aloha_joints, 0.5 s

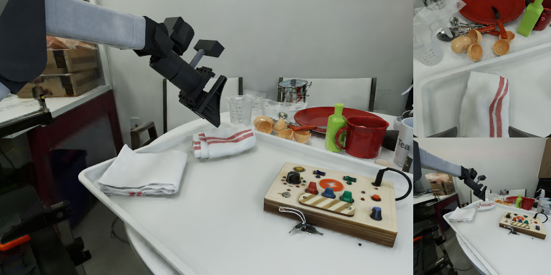R joints 16 147 133 -34 23 22, 611 126 98, 70 -19 -68, -26 -97 1, 73. Camera 191 -365 324, 59 71 -39, 75 -66 -5
[0.283, 2.559, 2.327, -0.600, 0.396, 0.390, 0.99]

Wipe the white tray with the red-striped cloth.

[0.281, 2.623, 2.258, -0.468, 0.388, 0.381, 0.99]
